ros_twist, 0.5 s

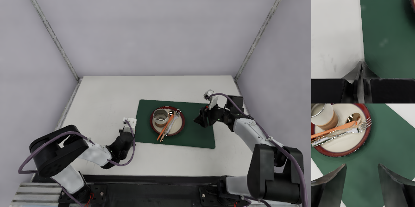R 335 -233 119, 57 65 -50, 68 -71 -15, 59. L 294 125 19, 91 -9 -40, -15 -98 -11, 0. Camera -114 -34 796, 62 3 -78, 2 -100 -2

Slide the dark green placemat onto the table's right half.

right_twist: {linear: {x: -0.069, y: 0.093, z: -0.002}, angular: {x: -0.08, y: -0.04, z: -0.12}}
right_gripper: {position: 0.073}
left_twist: {linear: {x: -0.007, y: -0.041, z: 0.000}, angular: {x: 0.02, y: -0.06, z: 0.08}}
left_gripper: {position: 0.000}
